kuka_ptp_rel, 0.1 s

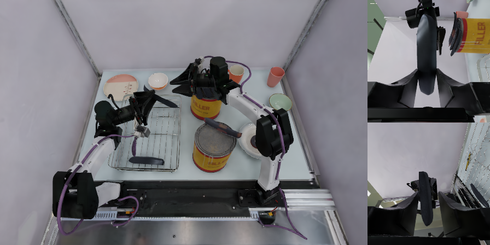R joints 27 111 91 9 -53 84, 382 64 319, 17 98 -11, -5 -10 -99, 43. L joints -4 68 37 40 67 82, 319 144 326, 33 -94 7, 4 -6 -100, 39. Camera -176 11 953, 52 2 -86, 0 -100 -2

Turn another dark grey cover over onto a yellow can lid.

R: PTP_REL {A1 0.27, A2 0.04, A3 -0.51, A4 1.48, A5 -0.14, A6 1.29}
R: GRIP(41.7)
L: PTP_REL {A1 -0.12, A2 0.78, A3 0.02, A4 1.90, A5 -0.02, A6 -0.46}
L: GRIP(24.2)
